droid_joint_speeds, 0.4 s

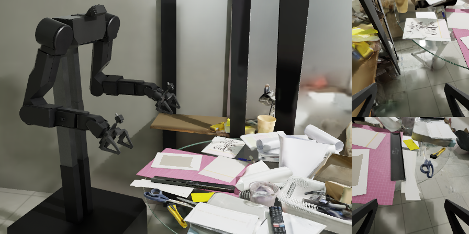R joints 16 8 -3 -105 0 -1 31, 474 -273 132, 85 -10 -51, -2 -99 16, 99. L joints -15 -9 5 107 9 -2 -36, 474 263 133, 82 0 -57, 0 -100 -1, 99. Torso joints 20. Base. Camera 1238 -1561 813, -36 87 -34, 92 38 0

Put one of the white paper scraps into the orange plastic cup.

[0.00, 0.00, 0.00, 0.00, 0.00, 0.00, 0.00, 0.01, 0.00, 0.00, 0.00, 0.00, 0.00, 0.00, 0.00, 0.01, 0.000, 0.049, -0.002, 0.000]
